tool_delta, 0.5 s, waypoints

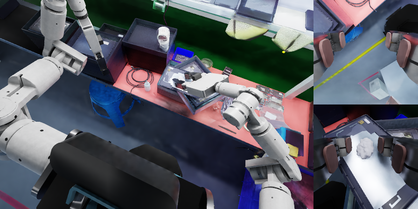R 139 806 504, -42 69 59, 86 9 51, 71. L -294 726 537, -2 100 -8, 43 -6 -90, 102. Camera 1025, 0 92 39, 100 0 0

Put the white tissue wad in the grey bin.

R498503498499498501501 L500500500
